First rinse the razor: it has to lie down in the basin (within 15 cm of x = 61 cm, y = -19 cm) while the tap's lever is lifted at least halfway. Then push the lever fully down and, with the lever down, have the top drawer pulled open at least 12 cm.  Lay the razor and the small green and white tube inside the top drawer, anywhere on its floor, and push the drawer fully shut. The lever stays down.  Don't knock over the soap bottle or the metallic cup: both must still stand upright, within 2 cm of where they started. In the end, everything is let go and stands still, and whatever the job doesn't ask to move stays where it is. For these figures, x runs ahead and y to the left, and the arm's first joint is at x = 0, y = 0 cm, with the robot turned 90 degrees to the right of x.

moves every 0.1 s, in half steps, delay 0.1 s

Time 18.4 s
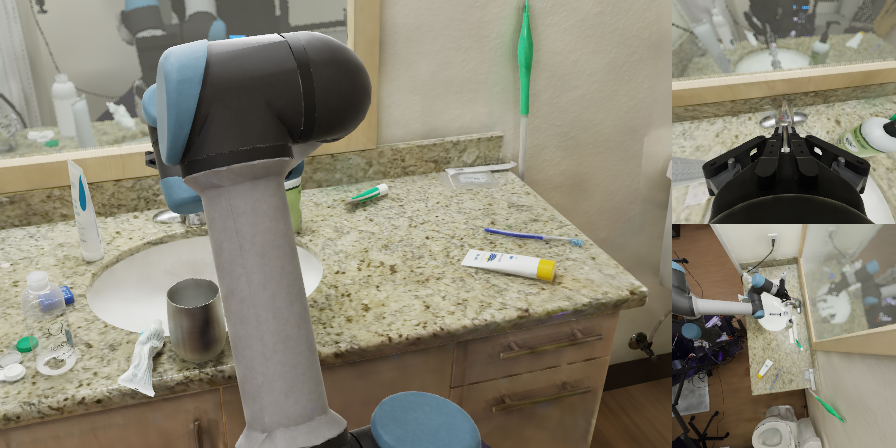C529 R426649565489571570599500515006

R502488488
R504474472
R502456488
R496448514
R491446541
R490450549
R491484553
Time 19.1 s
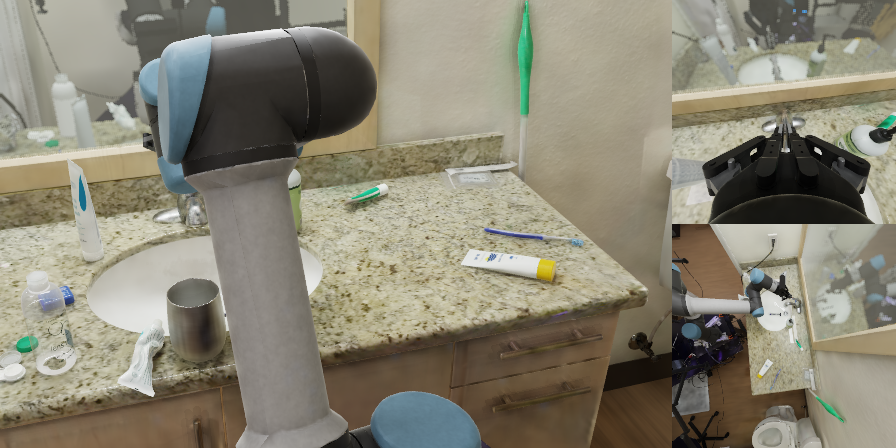C529 R425640567489571570599500515006

R492520551
R497542518
R502536490
R506532464
R506528461
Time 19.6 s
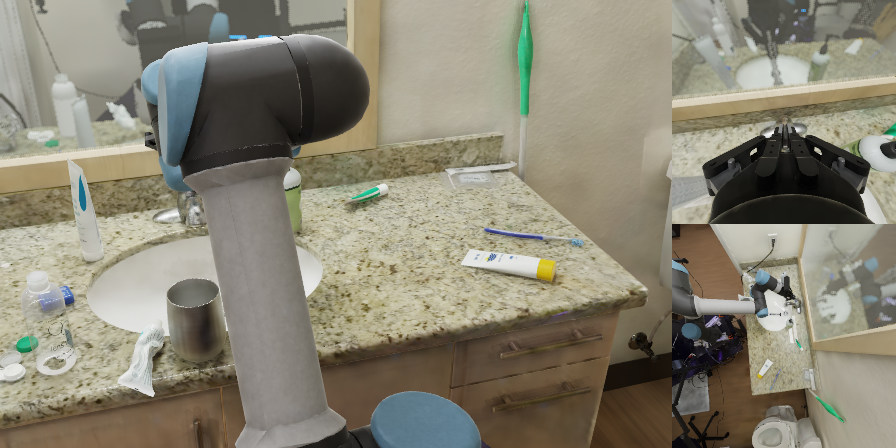C529 R425644572489571570599500515006

R504526462
R503524468
R500518478
R501514482
R500510486
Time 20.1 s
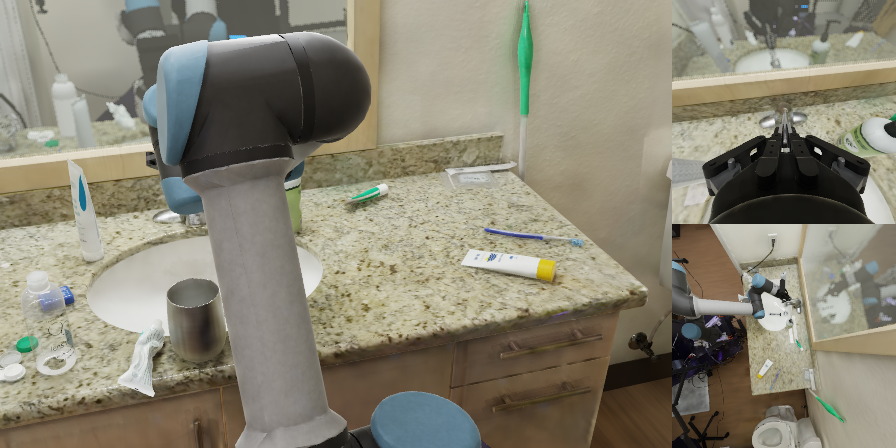C529 R426650566489571570599500515006

R500512486
R498512489
R497512491
R497512491
R499512492
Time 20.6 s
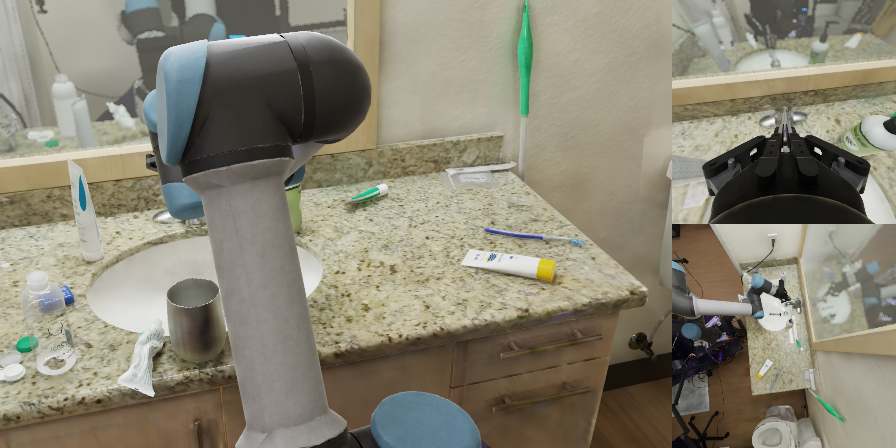C529 R426650565489570571599500515006

R499512492
R497512493
R497512493
R499512494
R499512494
R499512494
R502496476
R504480460
R527456433494504499494
R549442421492508499514
R590448417484516499500
R617462428480522501500
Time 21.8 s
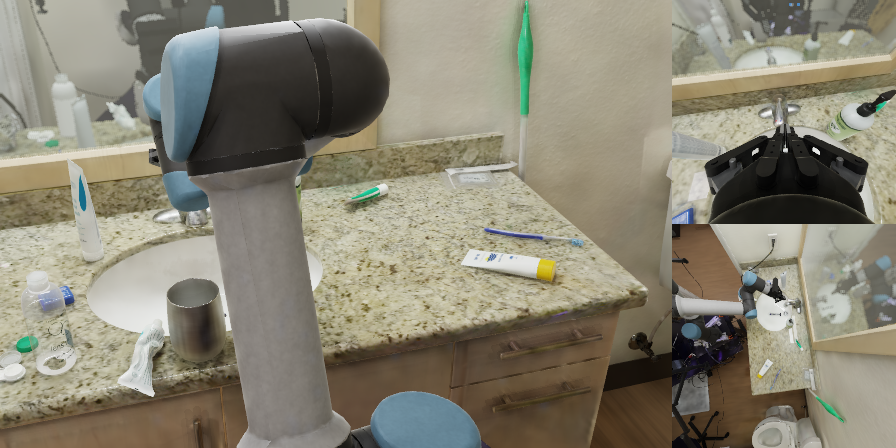C529 R432643553492573568599500512007

R636474435475528502493
R636476435477528502486
R636480435477528502487
R636484437479528505500
R638490437483530507500
